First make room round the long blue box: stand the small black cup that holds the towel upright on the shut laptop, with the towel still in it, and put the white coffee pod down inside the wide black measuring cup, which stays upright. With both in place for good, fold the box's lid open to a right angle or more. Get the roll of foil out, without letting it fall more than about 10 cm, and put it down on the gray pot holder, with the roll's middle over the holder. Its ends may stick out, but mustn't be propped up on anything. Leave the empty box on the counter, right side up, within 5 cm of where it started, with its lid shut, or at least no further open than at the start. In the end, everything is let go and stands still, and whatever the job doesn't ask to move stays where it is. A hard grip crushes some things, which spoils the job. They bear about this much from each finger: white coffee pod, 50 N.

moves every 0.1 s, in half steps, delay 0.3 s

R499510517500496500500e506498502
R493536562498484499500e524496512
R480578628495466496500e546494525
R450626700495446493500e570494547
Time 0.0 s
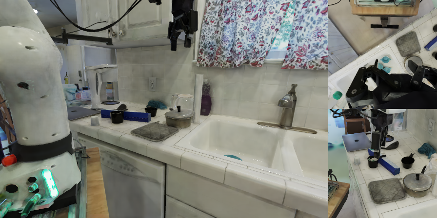C514 R510490402497600495456503590088e409418346

R404672752495428493500e586496571
R420638685495446496500e567498560
R379654691495440496500e567504576
R333666694501430496500e557512591
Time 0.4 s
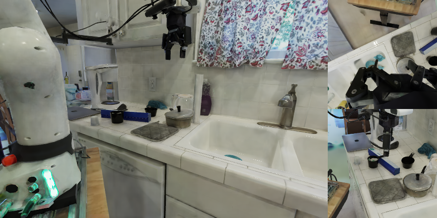C514 R504500423500600495440504580088e414418349

R366624644503446497500e541510570
R312642643503438500500e534518585
R279646626506434502500e523522592
R334610588506450502500e515518570
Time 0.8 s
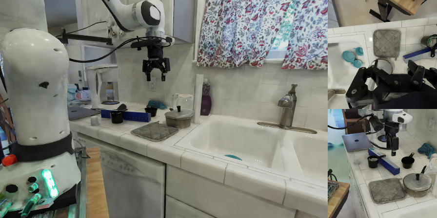C514 R478528458503600495414505552088e424418362

R316612569505450504500e508522572
R336596549505456504500e502522564
R365574534506464502500e498518550
R418546518504478501500e499512530
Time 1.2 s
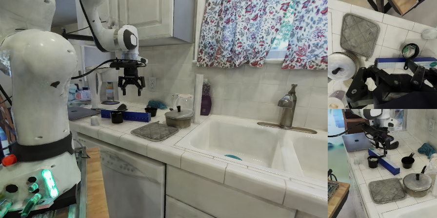C514 R450545473501600497404502528088e427421373

R472520508503490500500
R507504504
R516498503
R516496503
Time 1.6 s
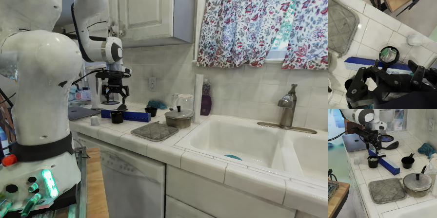C514 R428556478499600498401499511088e427424381

R513496503
R512496502
R506498499
hold
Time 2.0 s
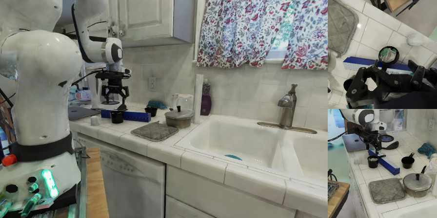C514 R429556478499600499401499510088e427424381

hold
hold
hold
hold
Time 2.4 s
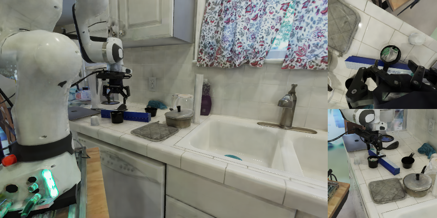C514 R430556479500600499401500510088e428424381

hold
hold
hold
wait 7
R502516501
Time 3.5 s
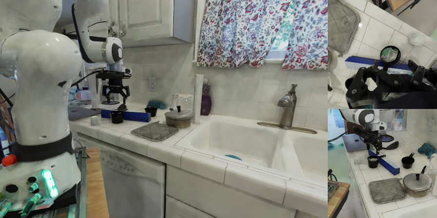C514 R430556478500600500401500510088e427424381

R502534504
R502554504
R502572504
R501584506
R501588506
R502576504
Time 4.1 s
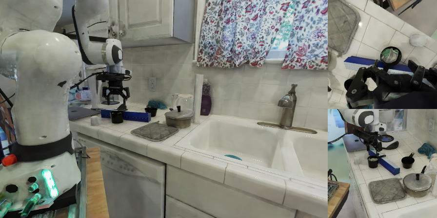C514 R430559478500600500400500509088e428424382

R500562503
R499542504
R498526506
R498516506
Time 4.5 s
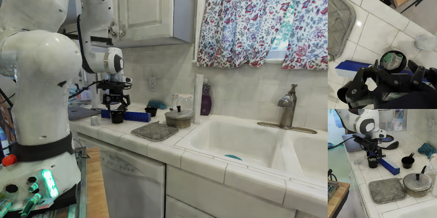C514 R430569477500600500400500508088e431427388

R499510507
R499510507
R499510507
R499508507
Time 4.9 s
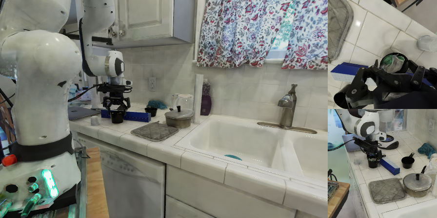C514 R430572477499600500400499508088e432429390

R499506507
R502504507
R501500506
hold
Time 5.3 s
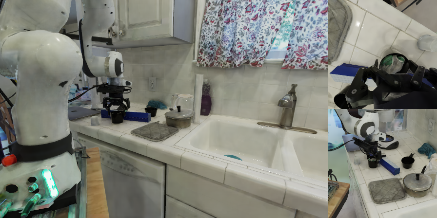C514 R430573477500600500400500510088e432429391

hold
hold
hold
hold
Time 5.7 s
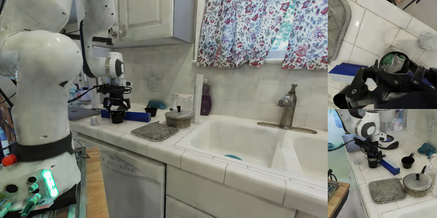C514 R430574478500600500401500510088e432430391

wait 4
R501498496500500500460
R501498496500500500460
R499498494500500500460
R499500492500500500460
R500478487500500500460
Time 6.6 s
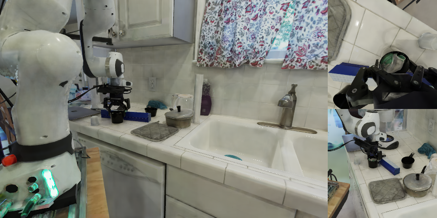C514 R430574478500600500401500510082e432430391

R498454483500500500460
R488414490
R478380495
R432396517500496500490
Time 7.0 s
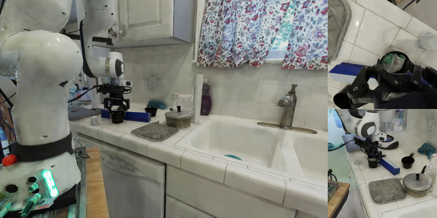C514 R430573478500600500401500510078e432429391

R390424536502492501490
R351464548500492503490
R332496556498494506490
R330512562496492505490
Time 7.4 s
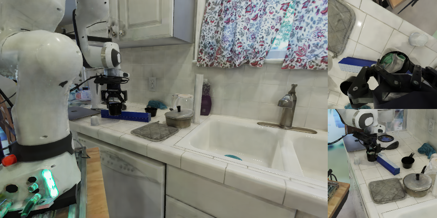C514 R425560480502600500400502509078e428425385

R336522567495490503490
R339524572496486502490
R340526575496486502490
R346528583497486503490
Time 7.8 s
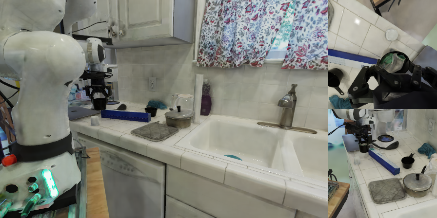C514 R400556486501600501400501503078e423427388

R354530589497486503490
R383538601496490502490
R411546608496494502490
R447546596
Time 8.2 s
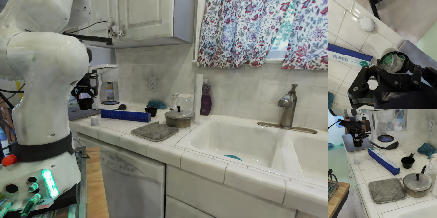C514 R376559494501600501400501495078e418434400

R471544580
R488532552
R495518532
R498508519
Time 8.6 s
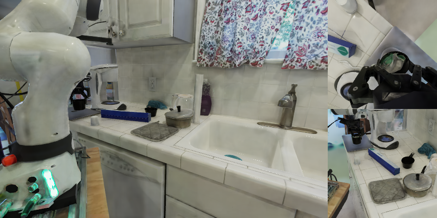C514 R362564507500600501400500490078e414445411

R498502512
R499502507
R498504506
R500506503
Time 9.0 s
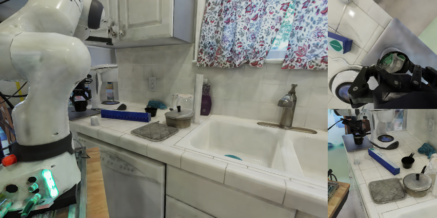C514 R361566511500600500400500491078e413450415

R500506503
hold
hold
hold
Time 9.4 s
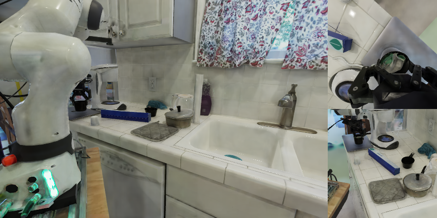C514 R361566511500600500400500491078e412451416

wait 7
R502506501
R500516503
R500520500
R500524500
R500520500
R499516502
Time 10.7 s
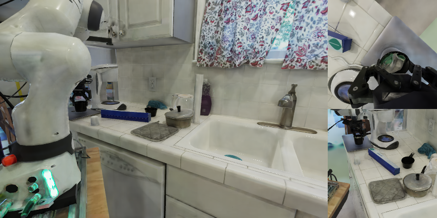C514 R361567511500600499400500491078e412451416

R496510505
R496508505
R496506505
R493506505
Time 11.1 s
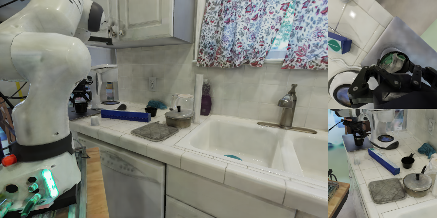C514 R362569511501600498400501491078e412452417

R495506503
R496504502
hold
hold
hold
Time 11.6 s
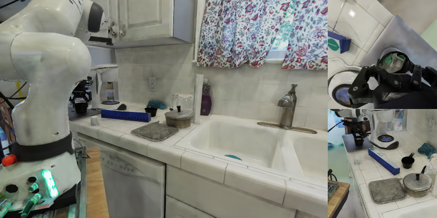C514 R361570512500600499400500490078e412452417

hold
R501498498500502500514
R501498498500502500510
R501498498500502500510
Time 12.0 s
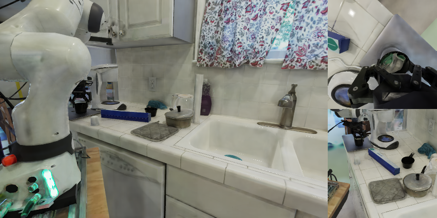C514 R361570512500600500400500490078e412453417

R501498498500502500506
R503494477
R506490455
R512482419
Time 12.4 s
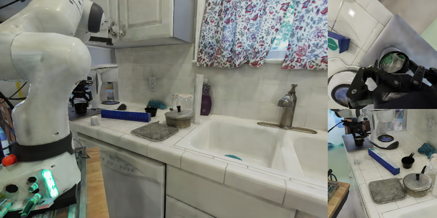C514 R361570512500600500400500490088e412452417

R518472387498504499500
R537464370496530502500
R552458361493554505500
R568458370491578508500
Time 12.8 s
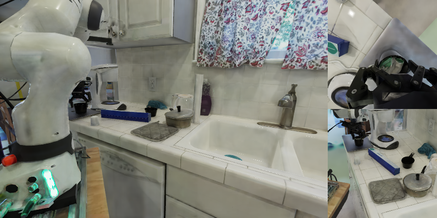C514 R361570508500600500400500491088e413450415

R577460382490592510500
R579462392490600510500
R577466397490602510500
R577466400490604510500
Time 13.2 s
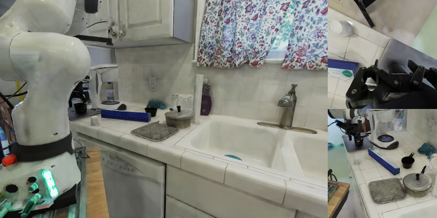C514 R366566493498600498402499518088e415439405

R576466402490604510500
R592458407491604508492
R605450413491604508492
R617462428492592506484
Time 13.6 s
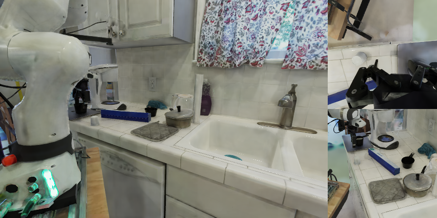C514 R379562480490599494429497570088e418429391

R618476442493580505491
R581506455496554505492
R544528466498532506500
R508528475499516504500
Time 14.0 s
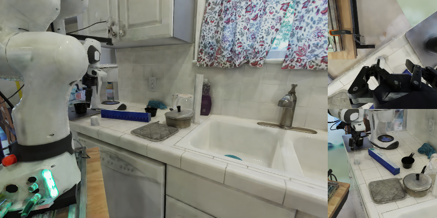C514 R394557472486599495466499594074e419423381

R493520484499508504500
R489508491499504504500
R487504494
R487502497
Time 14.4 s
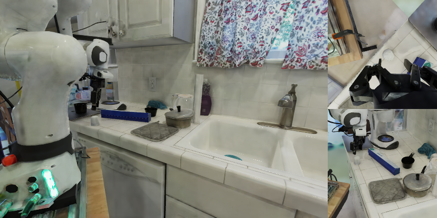C514 R403560468485599497482500598070e420422377

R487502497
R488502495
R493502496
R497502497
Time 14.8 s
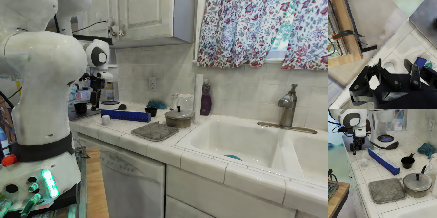C514 R403560467484599497483500599070e420422377

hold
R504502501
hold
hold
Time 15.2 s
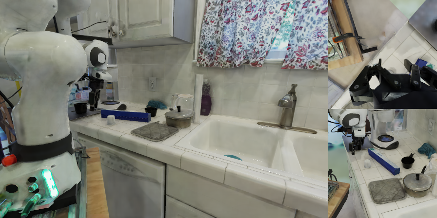C514 R401560467483598497484500599070e420422377

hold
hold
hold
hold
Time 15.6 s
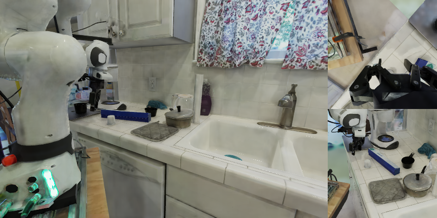C514 R402560467483598497484500599070e420422377

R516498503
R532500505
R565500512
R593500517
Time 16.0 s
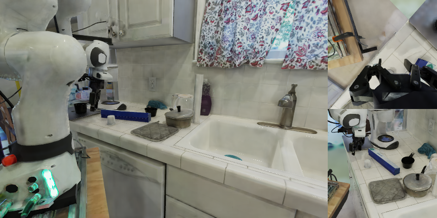C514 R402561467483598497483500599070e420422377

R604500518
R603500520
R577498517
R552498512
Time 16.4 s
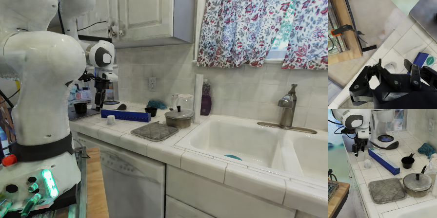C514 R410561468483598498484499599070e422422377

R525498508493498499500
R510496503493498499500
R506496499494496498500
R505496497494496498500
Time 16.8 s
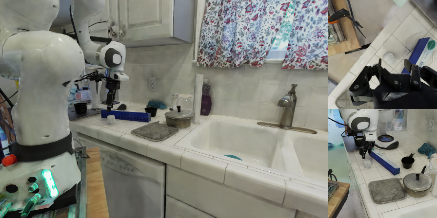C514 R422561470482598500485497599070e425422379

R505496497494496498500
R505496497494498498500
R507496498494498498500
R506498499
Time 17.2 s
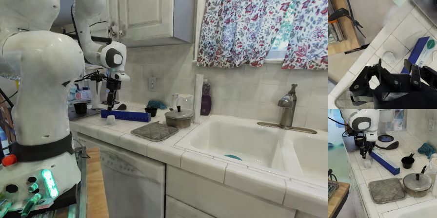C514 R422561471482598500485497599070e426423379

hold
hold
R497502500
hold
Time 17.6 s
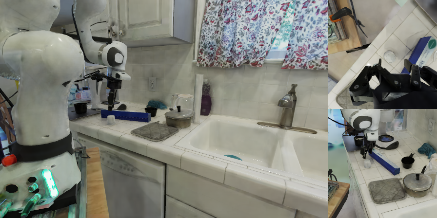C514 R424560470482598497483500599070e426423379

hold
hold
hold
hold
